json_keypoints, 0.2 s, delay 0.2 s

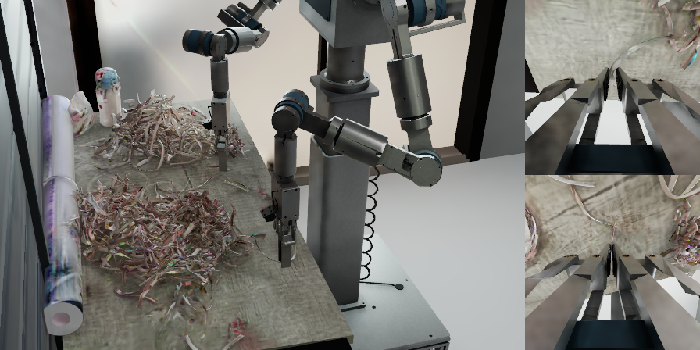R 326 -43 52, 0 1 -100, -36 -93 0, 2. L 293 430 65, -1 0 -100, -1 -100 0, 11. Base. Camera 715 1717 1109, -24 -82 -52, -96 28 0
{"right": {"points": [326.6, -43.3, 172.1, 330.1, -32.2, 52.2, 322.1, -53.1, 52.1]}, "left": {"points": [294.3, 429.6, 185.2, 293.2, 414.2, 65.2, 293.5, 445.4, 65.3]}, "base": [0.0, 0.0, 0.000]}

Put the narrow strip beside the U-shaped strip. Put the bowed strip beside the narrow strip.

{"right": {"points": [412.9, -69.1, 160.7, 418.7, -59.7, 40.8, 407.8, -76.5, 40.6]}, "left": {"points": [294.3, 429.5, 185.2, 293.3, 419.8, 65.2, 293.4, 439.8, 65.3]}}
